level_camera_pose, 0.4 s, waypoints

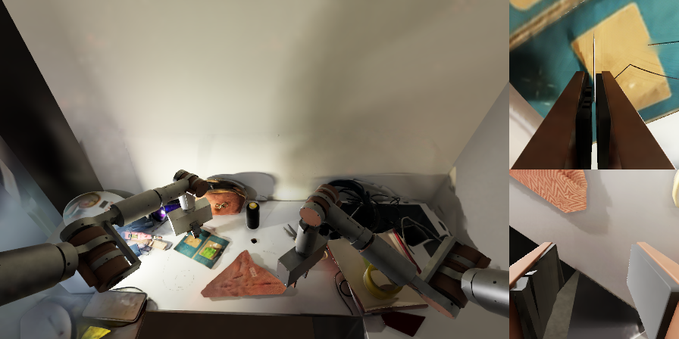R 133 707 358, 0 100 -1, 79 0 61, 39. L -223 786 570, 1 100 0, -83 0 -55, 3. Base. Camera 810, 0 63 78, 100 -1 0
R533677340500600499579500561039 L444697393501600500417500445003 B500500500

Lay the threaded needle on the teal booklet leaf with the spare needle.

R533677340500600500580500561038 L444696393500600499417500444016 B500500501
